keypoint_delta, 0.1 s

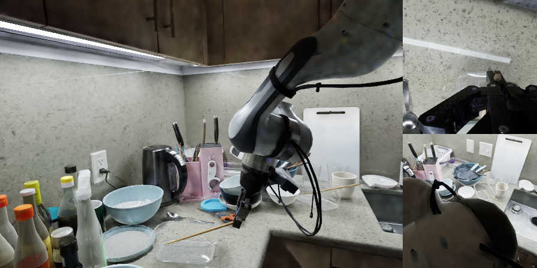R 83 349 645, -32 95 4, -17 -2 -99, 5. Camera 448, -1 15 99, 100 5 0

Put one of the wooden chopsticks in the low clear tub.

R500510504495498496498498505
